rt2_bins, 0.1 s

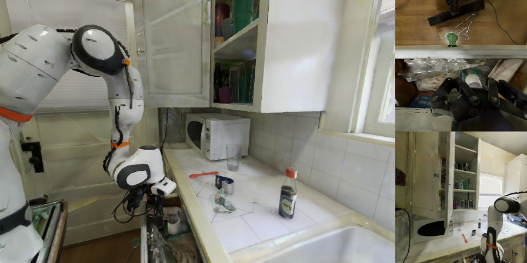R 419 3 -131, 8 -2 -100, 32 95 0, 60. Camera 209 -572 390, 56 80 -20, 82 -57 0

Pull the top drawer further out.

0 120 130 128 128 128 128 82
